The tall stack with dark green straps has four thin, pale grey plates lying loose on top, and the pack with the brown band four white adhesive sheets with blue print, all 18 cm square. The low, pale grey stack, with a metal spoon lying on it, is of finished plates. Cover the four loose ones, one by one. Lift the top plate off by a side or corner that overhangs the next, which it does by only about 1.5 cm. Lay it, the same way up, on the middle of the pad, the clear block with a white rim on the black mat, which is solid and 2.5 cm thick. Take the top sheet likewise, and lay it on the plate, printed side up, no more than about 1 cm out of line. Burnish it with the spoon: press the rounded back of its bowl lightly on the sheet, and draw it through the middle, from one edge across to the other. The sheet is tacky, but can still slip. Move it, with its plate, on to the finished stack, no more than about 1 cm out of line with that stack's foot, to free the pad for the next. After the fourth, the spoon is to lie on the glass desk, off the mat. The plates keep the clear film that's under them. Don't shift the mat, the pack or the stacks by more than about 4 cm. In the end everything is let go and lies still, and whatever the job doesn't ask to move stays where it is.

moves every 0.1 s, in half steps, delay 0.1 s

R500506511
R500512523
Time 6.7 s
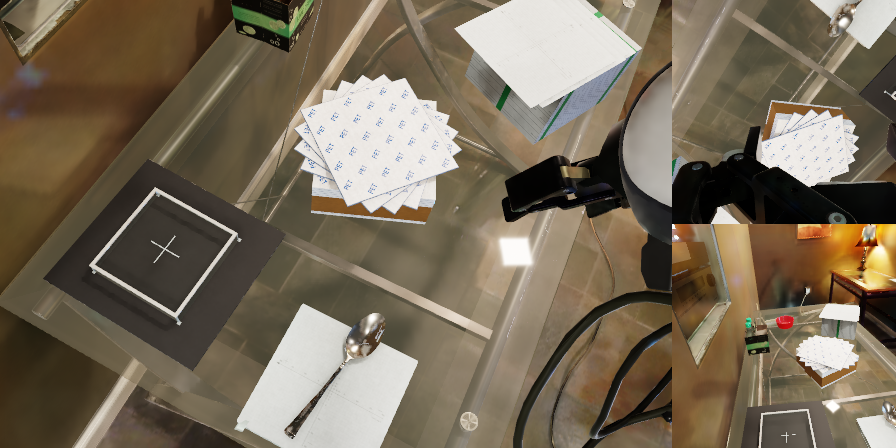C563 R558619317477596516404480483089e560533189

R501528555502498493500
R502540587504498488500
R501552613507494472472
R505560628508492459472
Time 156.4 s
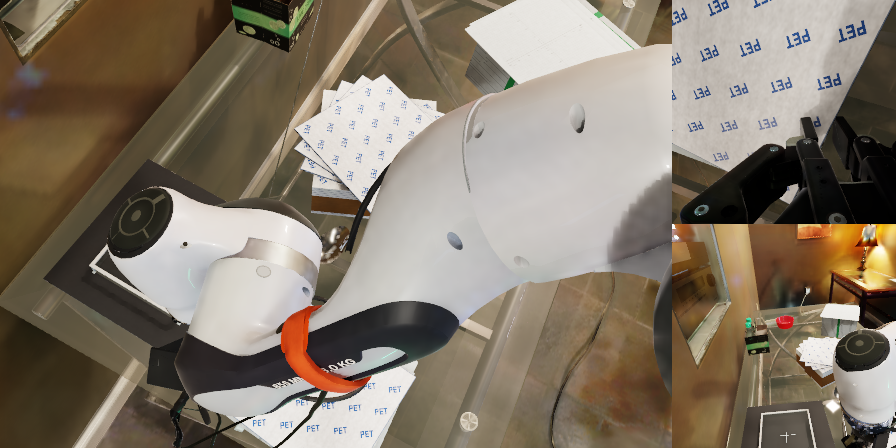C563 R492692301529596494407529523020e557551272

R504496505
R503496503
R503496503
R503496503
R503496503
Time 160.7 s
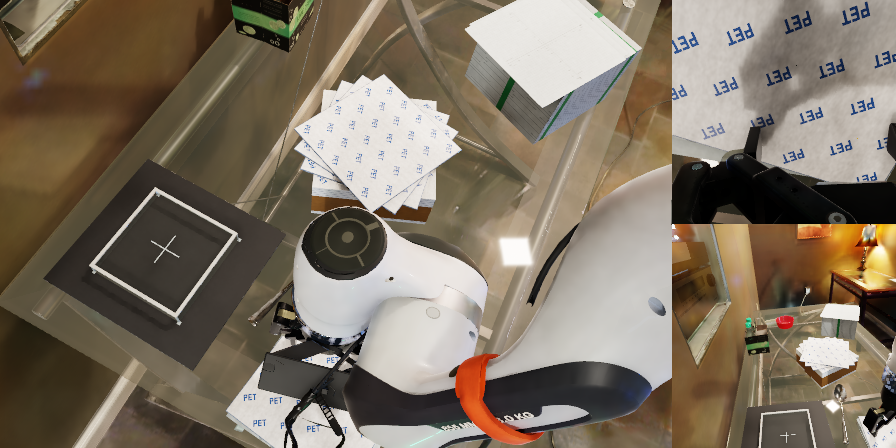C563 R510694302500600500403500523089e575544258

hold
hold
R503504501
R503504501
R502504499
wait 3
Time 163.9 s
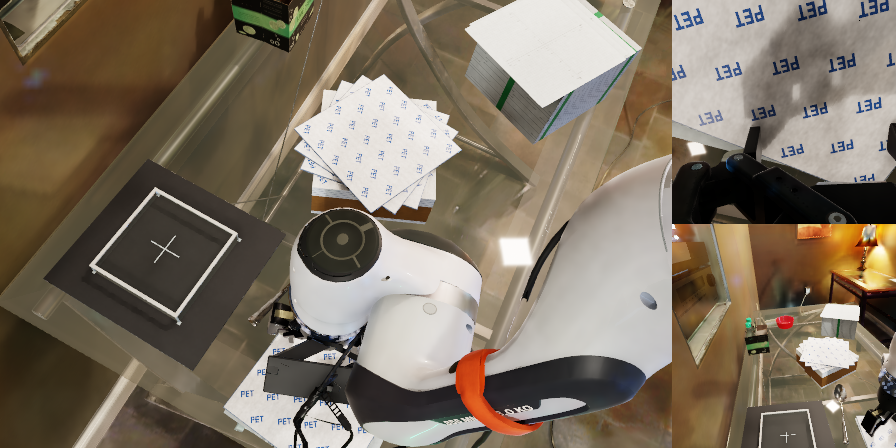C563 R509696305501600503401500513090e575545261

R515510488494492500500
R515508488494494500500
R515508488494494500500
R515508488494494500500
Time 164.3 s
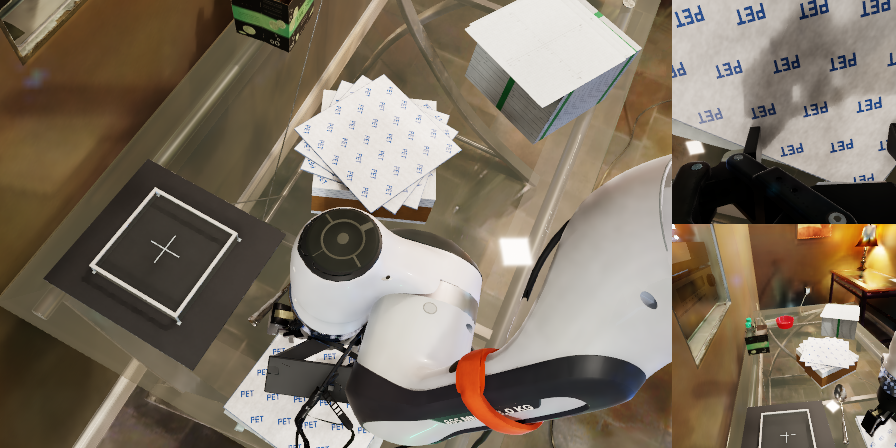C563 R509696305500600503401500512090e575545261

R515506488494494500500
R515506488494494500500
R500500500500500500500
hold
R500498500
R501496497
R501494497
R501494497
R501494497
R501494497
R501494497
R501496497
R503496497
R505498496
R505500496
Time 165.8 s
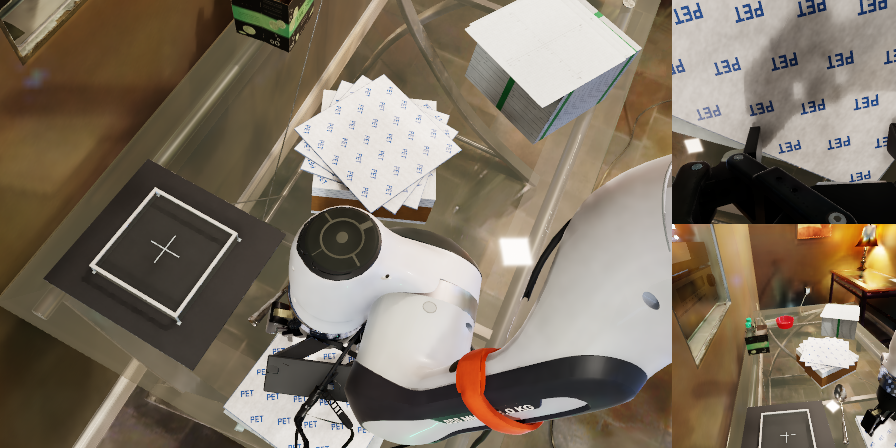C563 R509695305500600503401500512090e575545260

R502500495
R500500496
R500500496
hold
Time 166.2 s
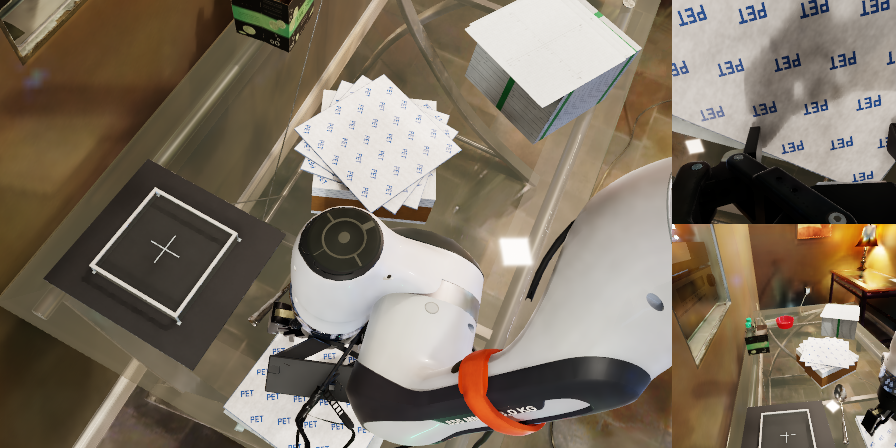C563 R509695305500600503401500513090e576545260

hold
hold
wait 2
R497492499
R494484496
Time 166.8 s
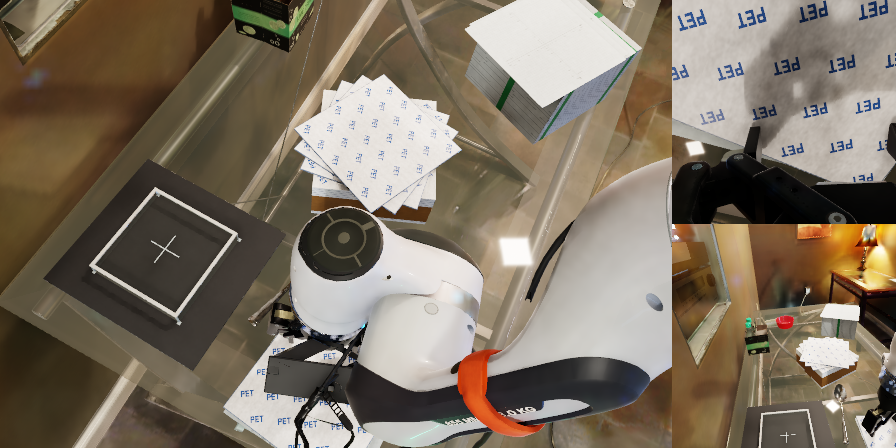C563 R509695304500600502401500513090e575545260

R475478477500498496500
R458478462499498492500
R433482441498498484500
R416488429498500477500
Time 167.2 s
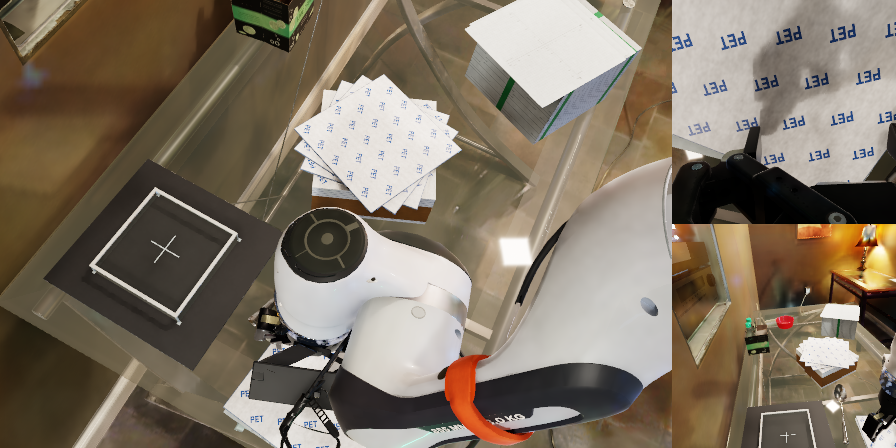C563 R503692299501600500401501512090e572544260

R409492427499502475500
R412492435501504474500
R428494450503504480500
R444498459503504486500
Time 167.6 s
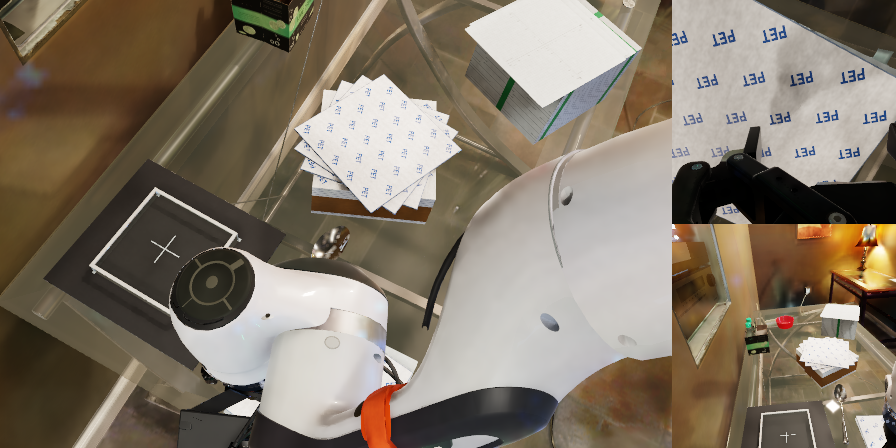C563 R492691287512599497401512511090e564544262

R464512473503504490500
R479526482502504495500
R488530496501504497500
R491532503
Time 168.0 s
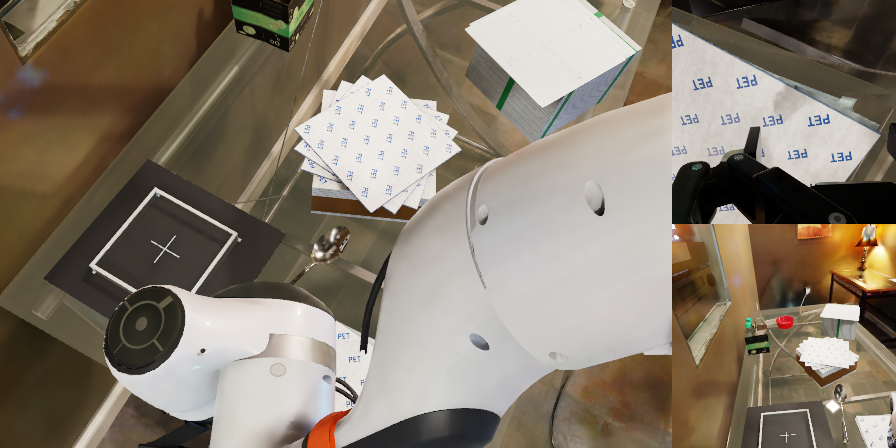C563 R487692280517598497402517512090e557544264

R488524509
R485518510
R485514510
R485512510
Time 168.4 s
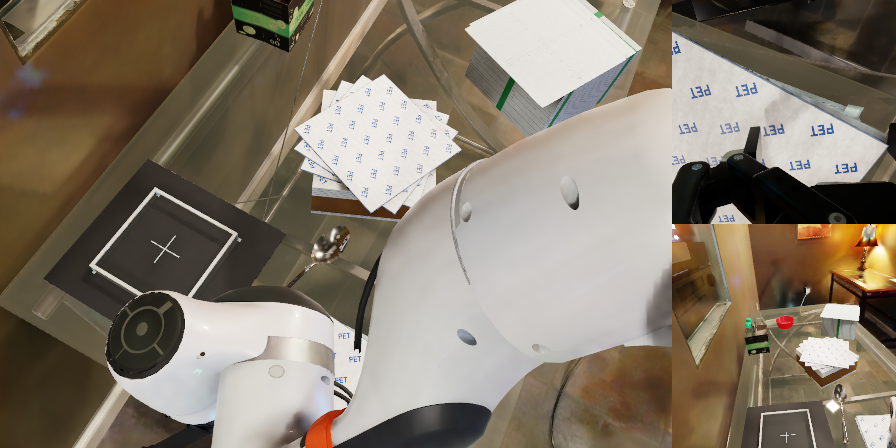C563 R487694280518598496402518512090e556545265

R485510510
R485510510
R486510507
R489506504
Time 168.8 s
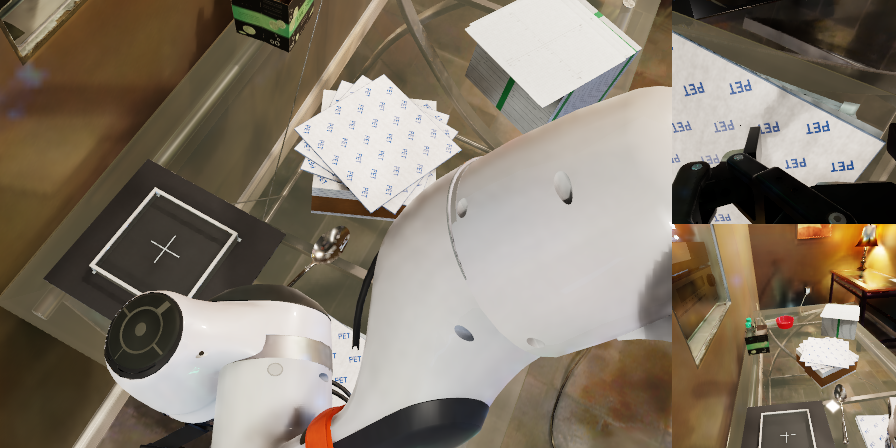C563 R486695281518598498402518513090e556546267

R494504502
hold
hold
hold
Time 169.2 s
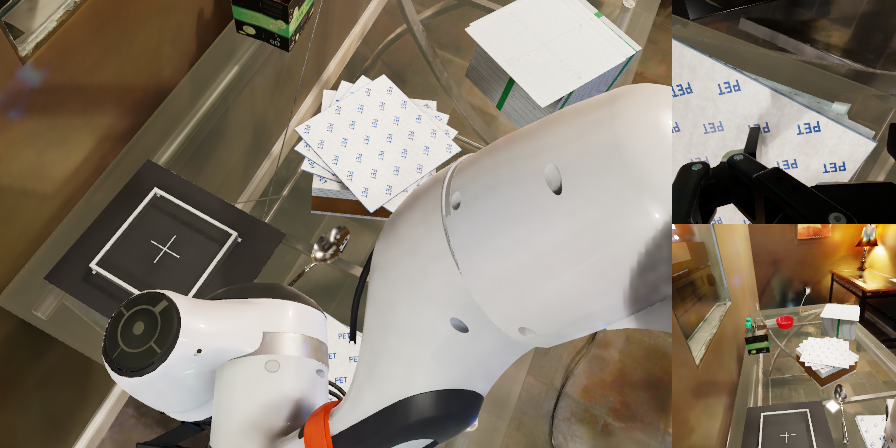C563 R485696281517599497402517513090e556547268

hold
R504498500
R508498499
R513500500
R517500500
R519500499
R521500499
R522500496
R523498492
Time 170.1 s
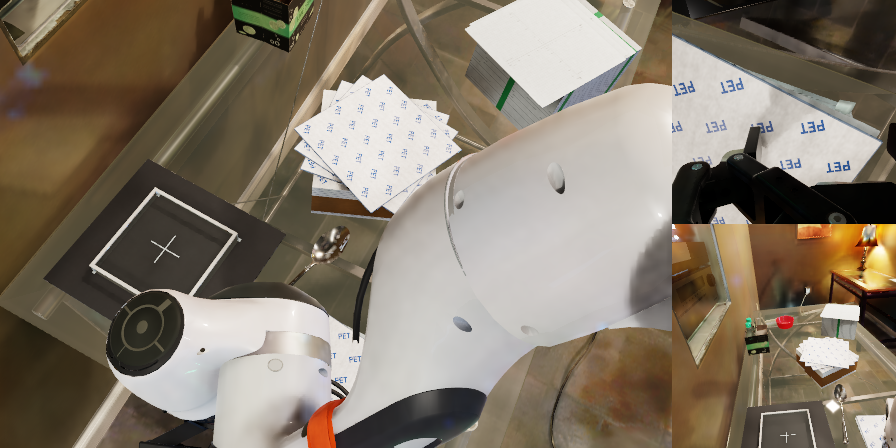C563 R486696281517598497402517513090e556547268

R522498490
R522496490
R522494490
R522494490
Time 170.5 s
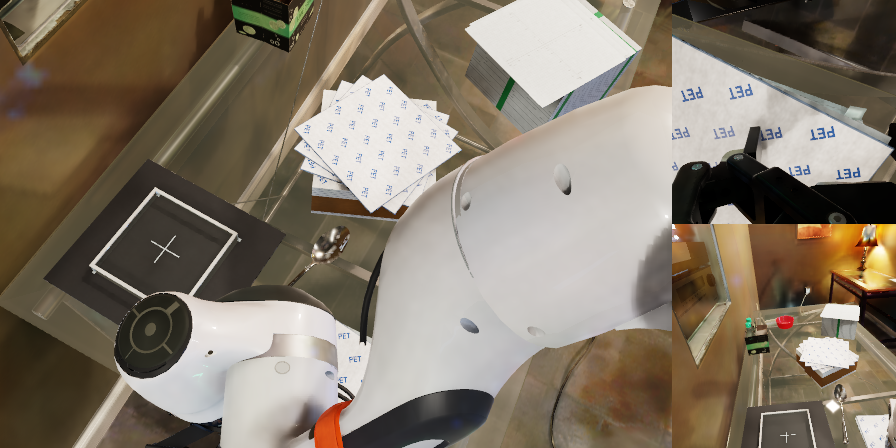C563 R488697280517598496402518513090e557547268

R522492490
R524492489
R522490490
R523490492
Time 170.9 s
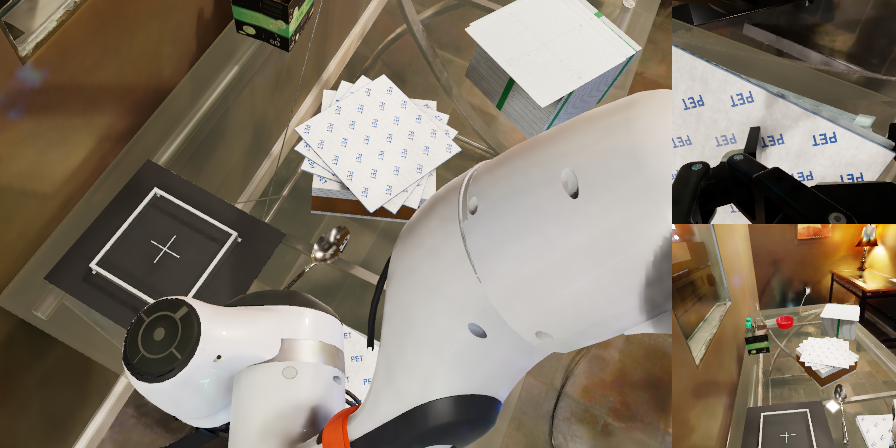C563 R489697279517598496402517513090e558547267

R521490492
R521492494
R518492496
R516492496
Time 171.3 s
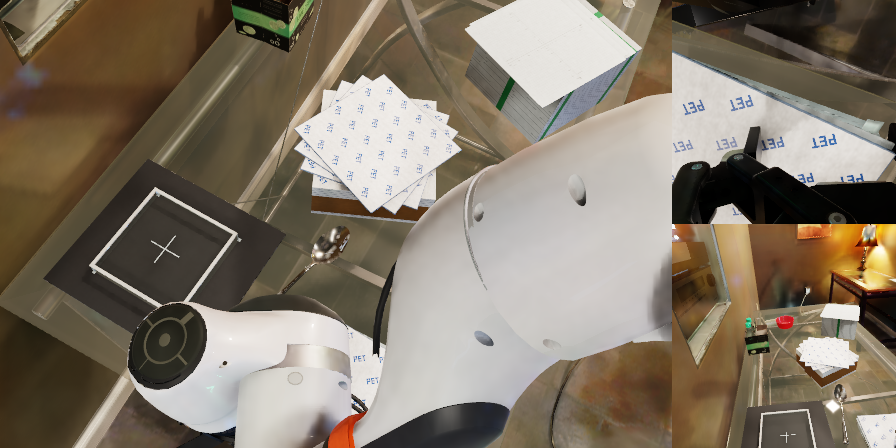C563 R490697278517598496402517513090e558546266

R514492497
R514492497
R513492500
R513492500
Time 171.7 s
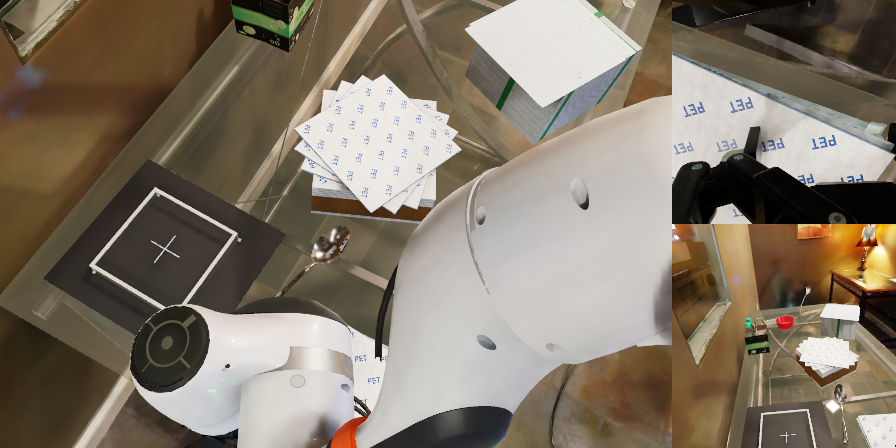C563 R491697277517599496402517513090e558545265

R509494501
R504496500
hold
hold
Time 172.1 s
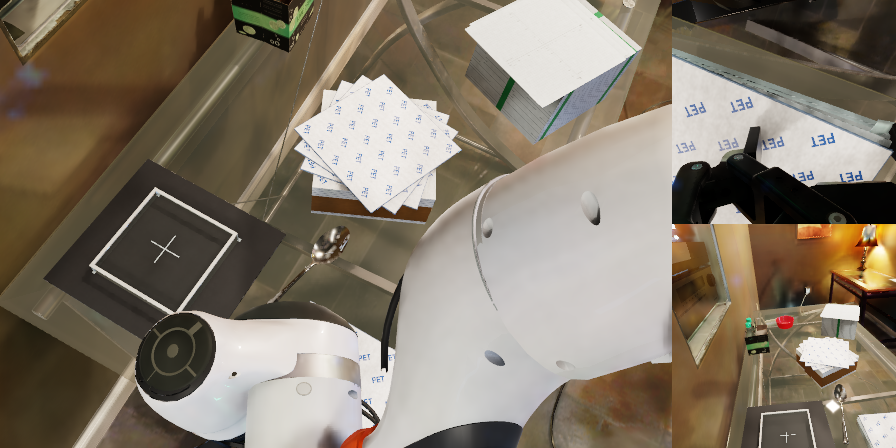C563 R492696277517599498402517513090e558544263

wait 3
R496500501
R492500501
R490492502
R486484503
R491474503
R498466507
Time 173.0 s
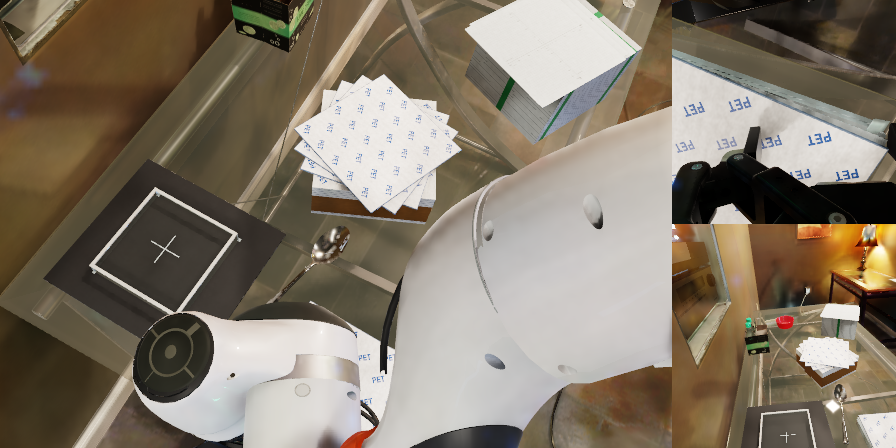C563 R491695277516599498402516514090e558543262

R528460519501502502500
R557456528501504504500
R597464538502510512500
R621472545504516522500
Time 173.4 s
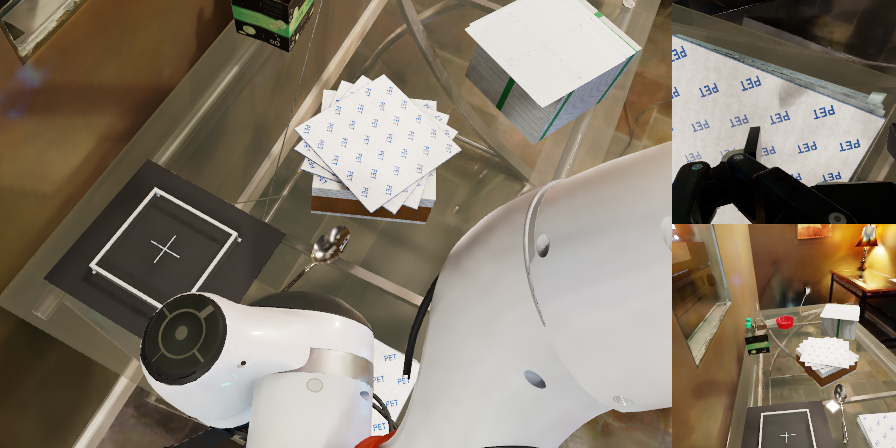C563 R494689280514599499402514517090e563540255

R632488545506520532500e642500411
R633494549508522538500e658520414
R621500549509520541500
R598500551508518544500
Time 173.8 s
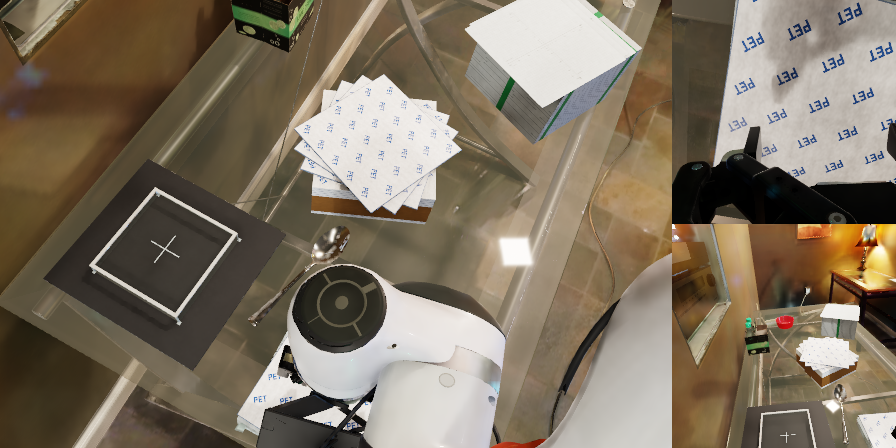C563 R517688288505600502404504528090e577537243

R569506553508514538500
R553512557507510531500
R531522550506504523500e578552516
R519530546506502515500e568554533
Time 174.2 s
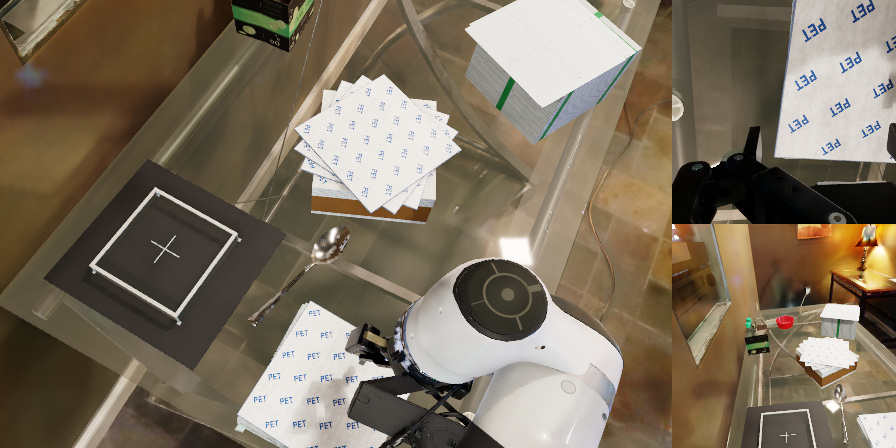C563 R533691294490599505408489537089e591541236

R501530536504498511500
R485526529502498510500
R479516525501500508500
R479510523502500506500
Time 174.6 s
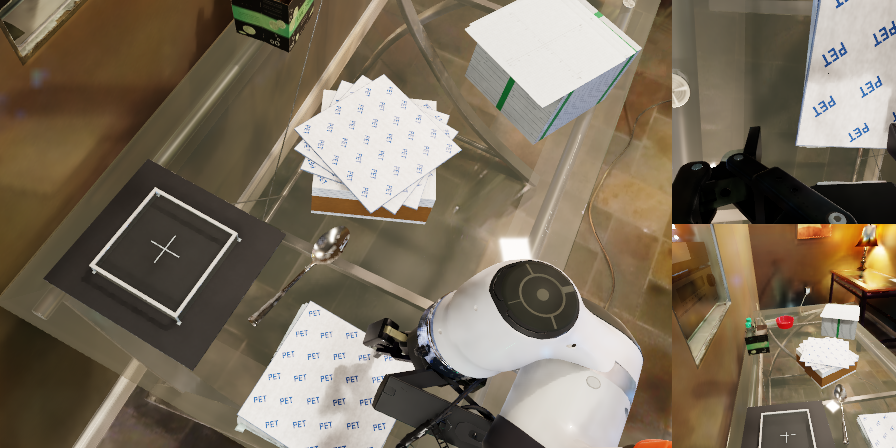C563 R536695297486599506408485537089e597546239

R484506519
R485504516
R487504516
R487504516
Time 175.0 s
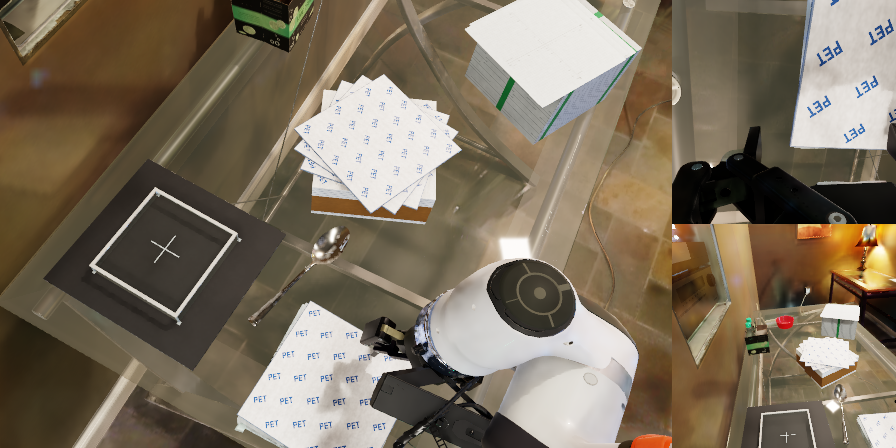C563 R535695297486599506408484536089e598547240

R488504515
R491502510
R495502504
hold
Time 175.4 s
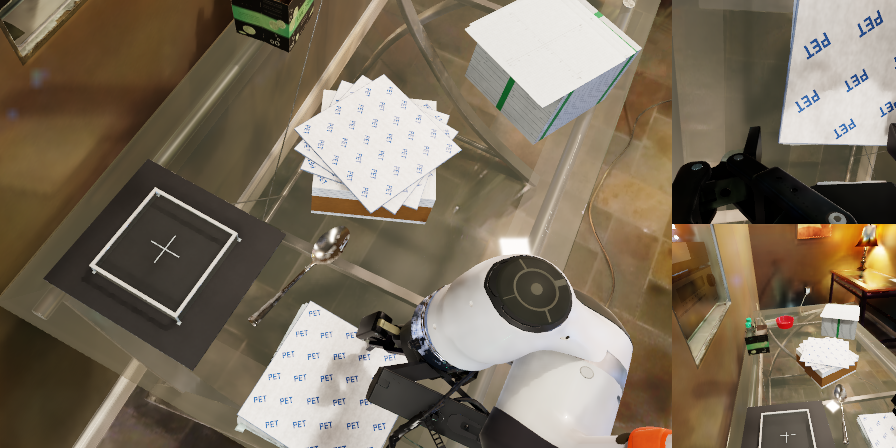C563 R534695299484598507409483537089e599548242

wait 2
R504500499
R504500499
R504500499
hold
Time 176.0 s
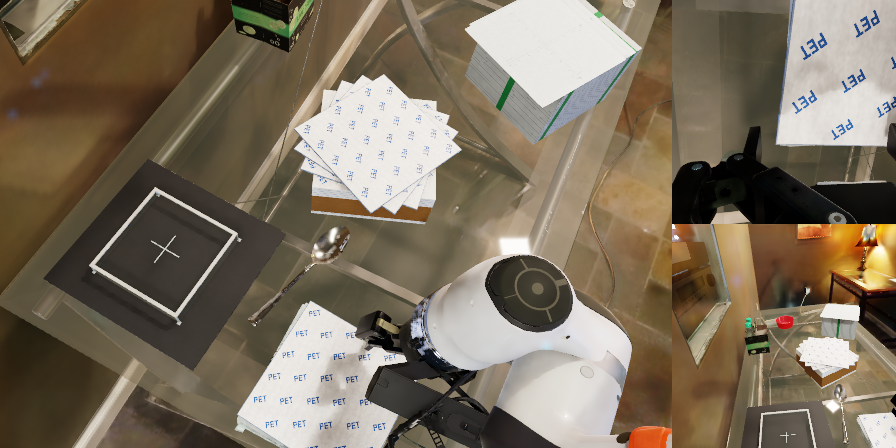C563 R533696299483598507409482537089e600549242

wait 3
R499498503
R495498504
R491498505
R488498507
R486500507
R484500508
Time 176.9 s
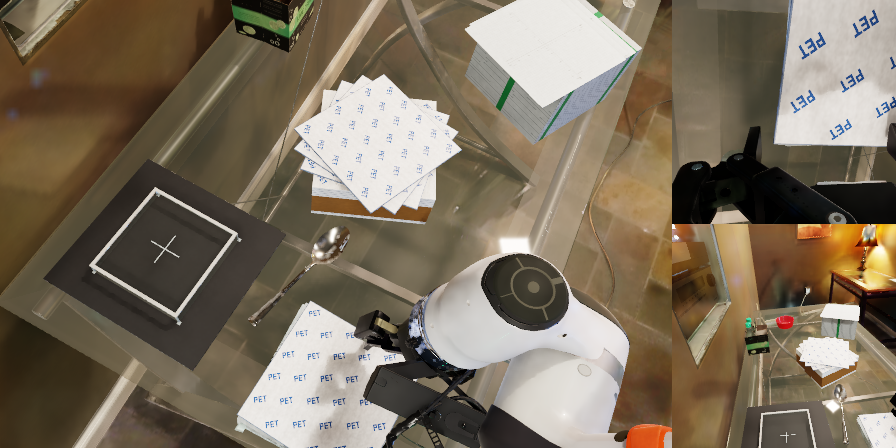C563 R533696300484598507408483536089e599549243

R485500510
R486500509
R488500507
R487500505
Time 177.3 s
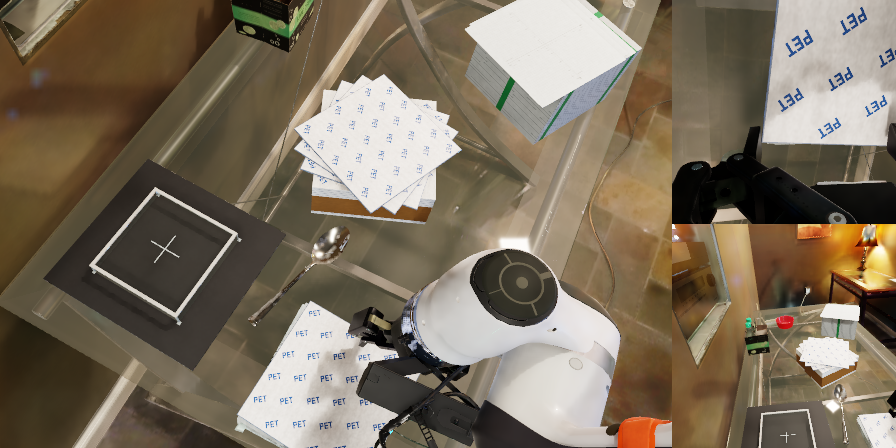C563 R531695301485599508408483536089e599549244

R489502504
R489502504
R491502503
R490502502
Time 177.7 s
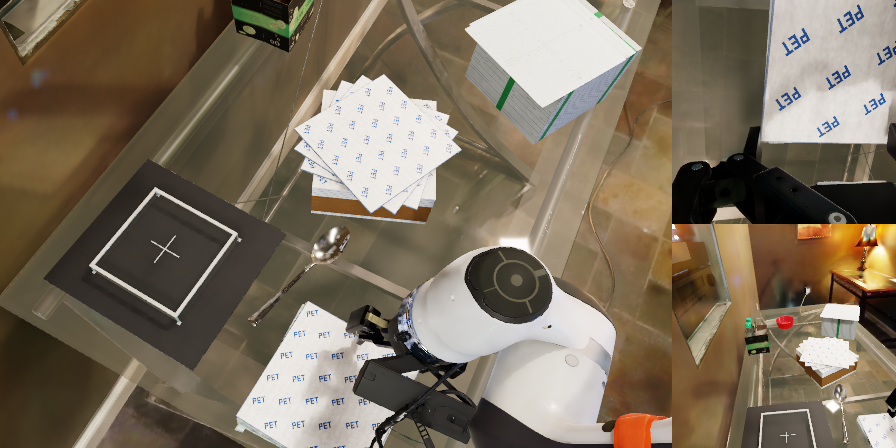C563 R531695301485599508408483536089e598549245

R492502501
R492502501e515512501
R494502500
R496502500
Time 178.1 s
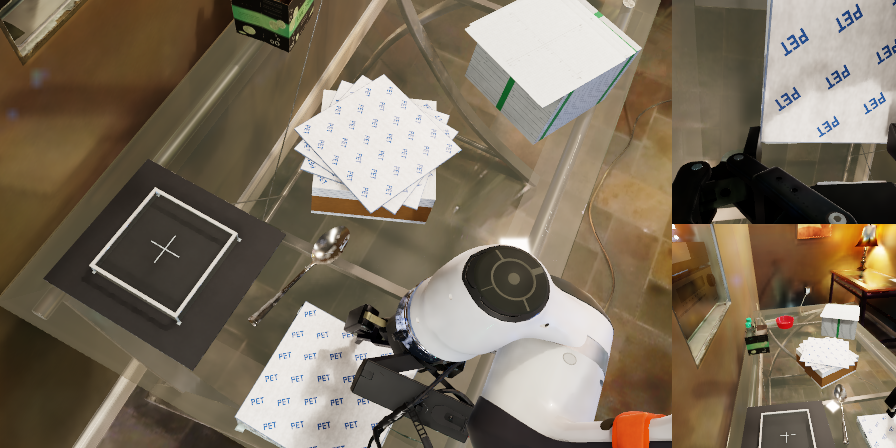C563 R530696301485599507408483537089e599550245

hold
hold
hold
hold
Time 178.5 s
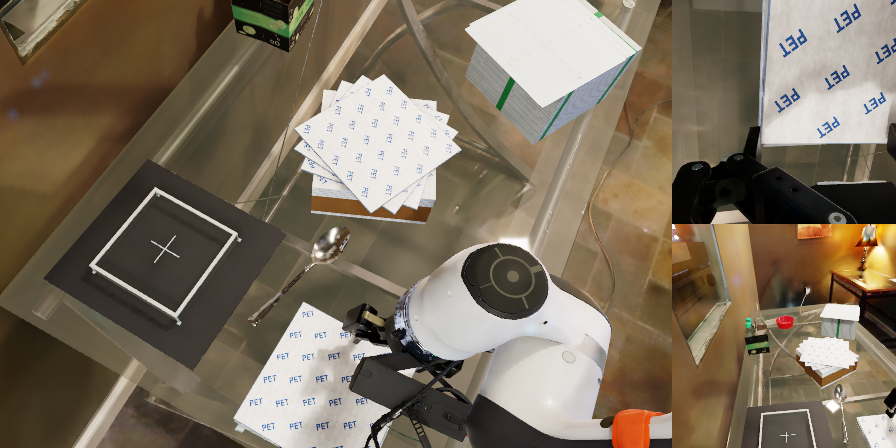C563 R530696301484599507409483537089e600550245

hold
R506498498
R509496497
R511488496
R513480495
R515470499
R515464499
R529450526497494492500
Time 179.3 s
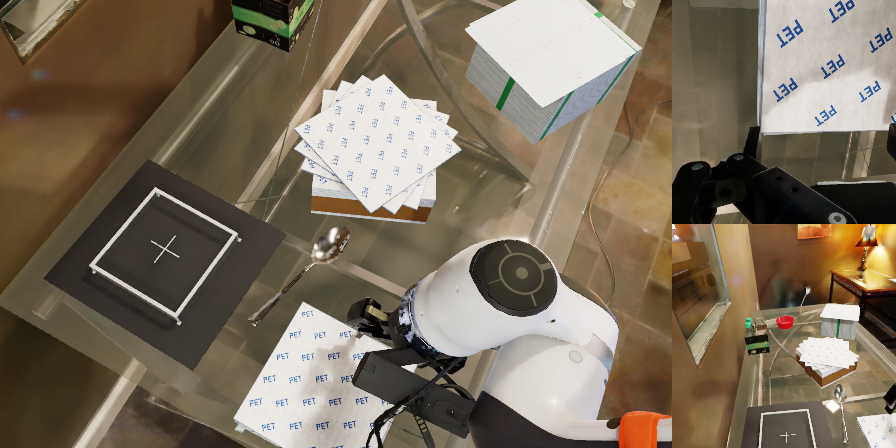C563 R530692303483598508410481538089e601550242

R540440551499490485500
R551434581500482472465
R557434602501476463465e465476504
R558438611502470452460e445472529
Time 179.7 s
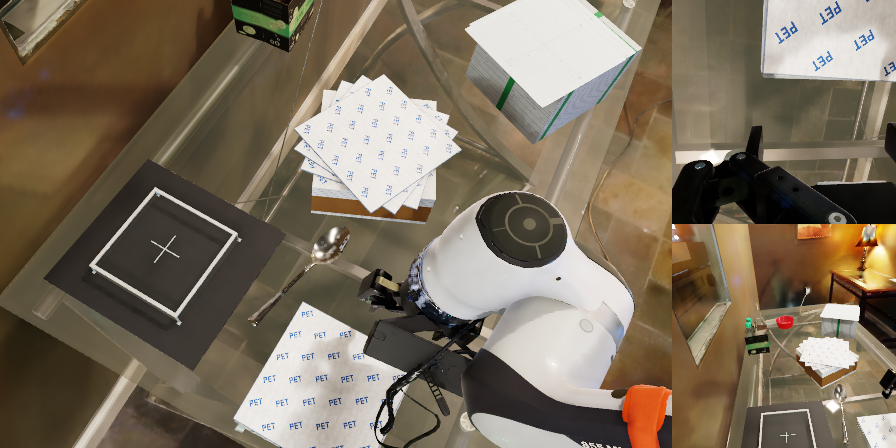C563 R536685312491599508407489535082e600548238

R554442612502466448460
R547448609502464442460
R546450607502464437469
R548454606503462433478
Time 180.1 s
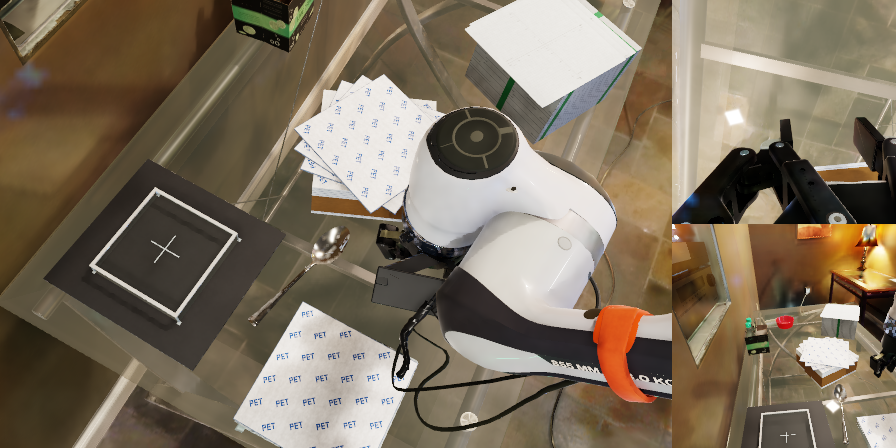C563 R543677328513599510403511521045e595546244

R552452611505460432487
R553450613507460431500
R552448611507462431500
R549450610505462432500
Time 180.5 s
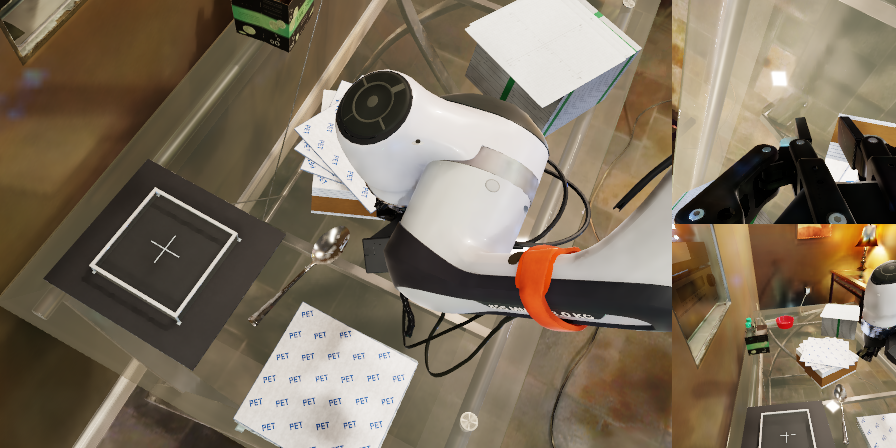C563 R549672343541589518409541505027e582545255

R545452609504462435500
R539456611502462435500
R534464613499464439500
R531472619497466441500
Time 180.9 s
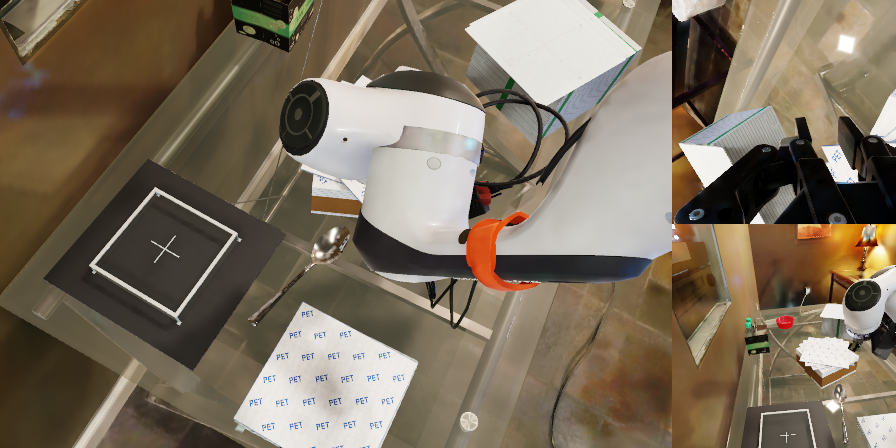C563 R556665360564569532428569494027e574548264

R530478621496468442500
R532482627495470446500
R531486629494474449500
R533490622493478458500
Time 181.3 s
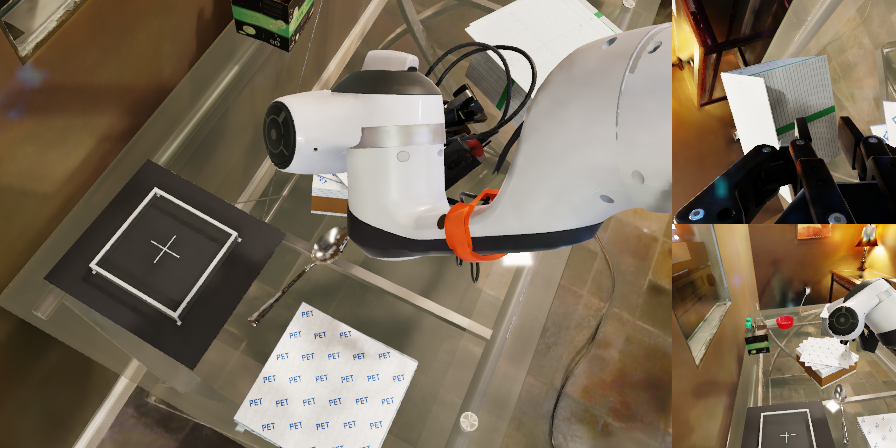C563 R561661378575547546453587487027e570555273

R532492616494484466500
R534498596494490477500
R534500581492494484500
R527502556492496490500
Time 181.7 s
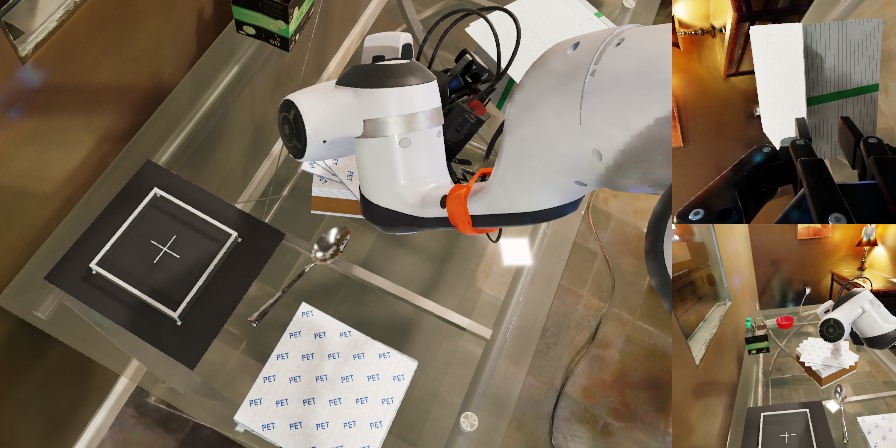C563 R566660394578535552468593485027e569563281

R519502540491498493500
R507502525492498495500
R499500515492496496500
R495498510492496496500
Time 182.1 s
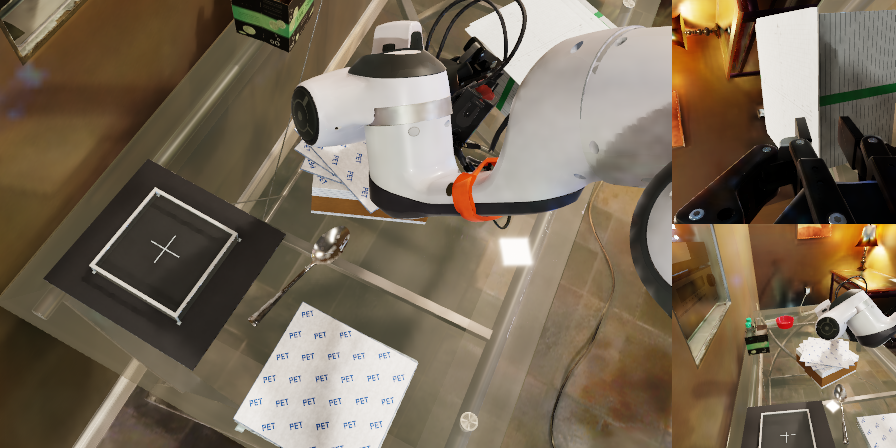C563 R570661399579534552470594484027e570567283

R495496508492496496500
R496496508492496496500
R496496508492496496500
R498498505495496498500
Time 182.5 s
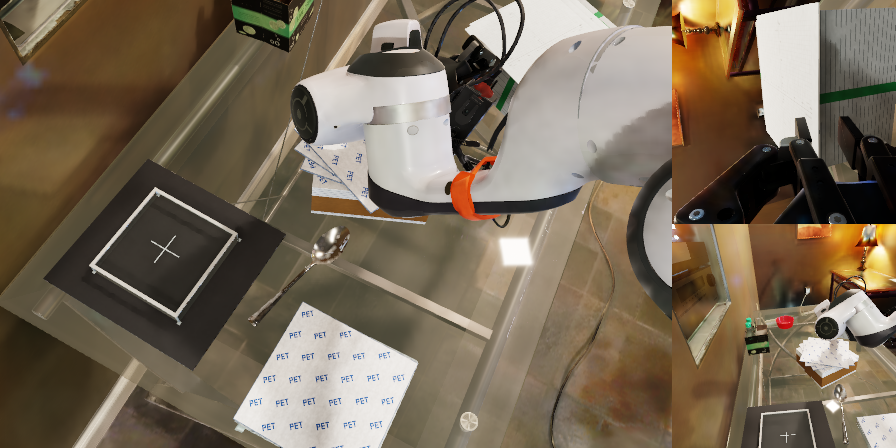C563 R569661400579534552471594483027e569567283

R497500503
hold
hold
hold
